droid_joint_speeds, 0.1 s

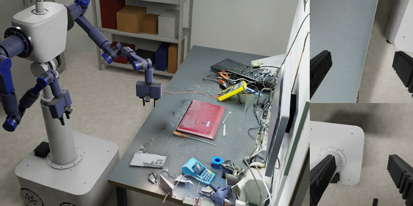R joints -95 97 75 -147 -13 131 -2, 232 -244 164, 11 1 -99, 11 -99 0, 51. L joints 25 106 -44 -43 -31 97 38, 571 136 104, 0 0 -100, -99 -17 0, 57. Base. Head 0 36. Camera 1205 -1431 1272, -29 77 -56, 93 36 0

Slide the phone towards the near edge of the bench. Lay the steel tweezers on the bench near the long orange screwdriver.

[0.00, 0.00, 0.00, 0.00, 0.00, 0.00, 0.00, 0.39, 0.00, 0.00, 0.00, 0.00, 0.00, 0.00, 0.00, 0.32, 0.051, 0.002, 0.00, 0.00, 0.00]
